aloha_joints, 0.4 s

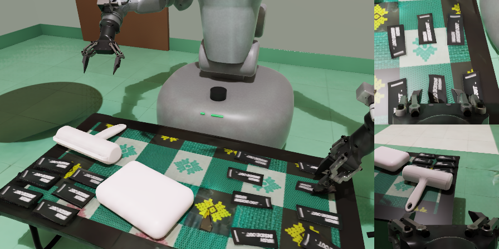R joints -111 78 74 136 16 -35 -41, 295 -346 133, 78 19 -59, 24 -97 0, 97. L joints 22 -29 15 -77 -2 2 81, 453 336 34, -3 -40 -91, -100 6 0, 54. Camera 997 224 490, -78 -30 -55, -35 94 0
[0.379, -0.510, 0.255, -1.349, -0.032, 0.037, 1.413, 0.56, -1.939, 1.367, 1.286, 2.366, 0.276, -0.616, -0.723, 1.00]

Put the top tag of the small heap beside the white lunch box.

[0.342, -0.510, 0.363, -1.335, -0.065, 0.033, 1.346, 0.55, -1.939, 1.367, 1.286, 2.366, 0.276, -0.616, -0.723, 1.00]
